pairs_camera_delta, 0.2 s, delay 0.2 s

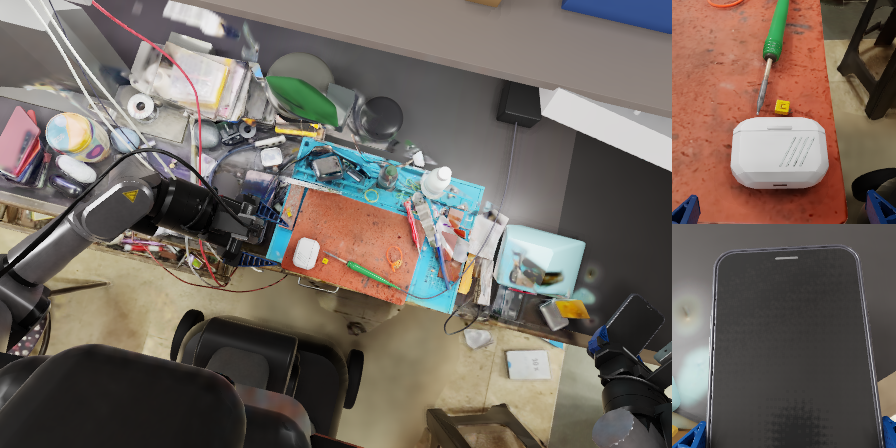R 537 230 866, 41 -36 84, 74 67 -7, 78. L -115 37 879, 78 33 52, -29 94 -17, 72. Camera 942, 1 -12 -99

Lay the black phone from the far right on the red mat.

R: position x=+0 y=+0 z=+0 grip=-41 | L: position x=-74 y=-26 z=-10 rotation rx=-1.3 ry=-1.2 rz=-0.7 grip=+1
